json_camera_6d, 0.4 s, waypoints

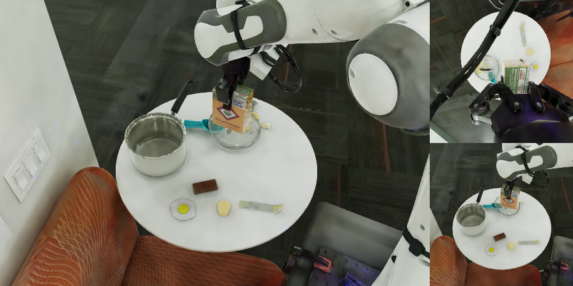R 44 -110 1037, 0 65 76, -47 67 -58, 51. Camera 970, 0 -66 -75
{"arm": {"position": [0.044, -0.110, 1.037], "rotation": [0.884, 0.357, -0.300, -0.467, 0.670, -0.577], "gripper": 0.051}}

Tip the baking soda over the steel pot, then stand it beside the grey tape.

{"arm": {"position": [-0.024, -0.118, 1.053], "rotation": [0.786, 0.467, -0.405, -0.617, 0.554, -0.558], "gripper": 0.011}}
